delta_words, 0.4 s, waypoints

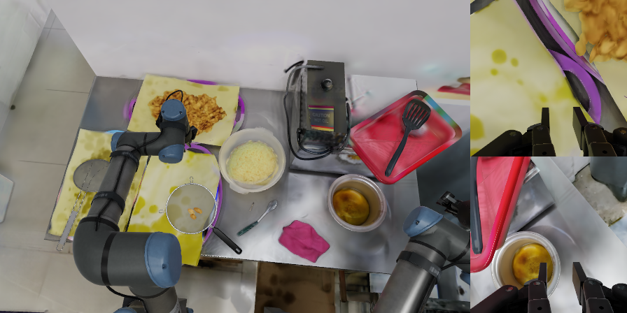R 607 906 206, 7 92 39, 74 21 -64, 27. L -199 1179 509, -2 100 2, 68 0 74, 25. Camera 1307, 0 93 37, 100 0 0

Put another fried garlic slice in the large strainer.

R right 0 close 1 L left 21 down 53 away 154 tipnear 2 cw 2 tipright 1 close 1
